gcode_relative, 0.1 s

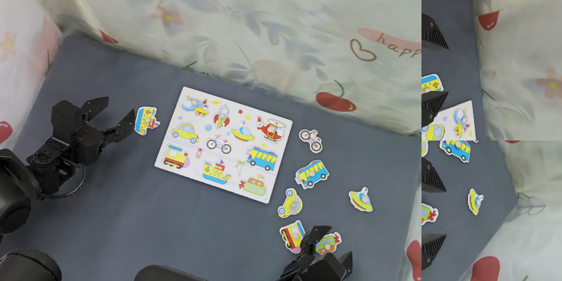R 257 -272 64, 64 -45 -62, -57 -82 0, 63. L 391 291 111, 78 -12 -62, -15 -99 0, 63. Camera 173 -3 1015, 23 7 -97, 31 -95 0

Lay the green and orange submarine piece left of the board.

T1 G91 G1 X-1.9 Y0.3 Z-3.1 A0.0 B0.0 C0.0 S63.8
T2 G91 G1 X3.0 Y9.0 Z1.8 A0.0 B-0.3 C1.1 S64.0
